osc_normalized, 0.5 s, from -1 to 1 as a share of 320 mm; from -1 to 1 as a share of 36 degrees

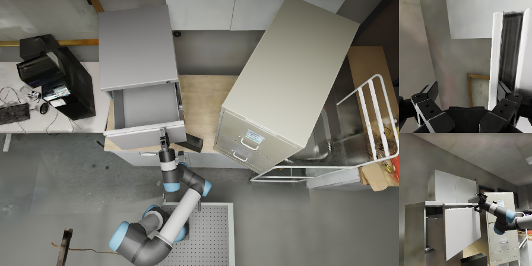R 478 27 677, 88 13 46, 45 7 -89, 85. Camera 120 -141 1720, 30 0 -95, 0 -100 0

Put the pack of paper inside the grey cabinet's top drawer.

[0.034, 0.003, -0.011, -0.067, 0.499, 0.001, -1.00]
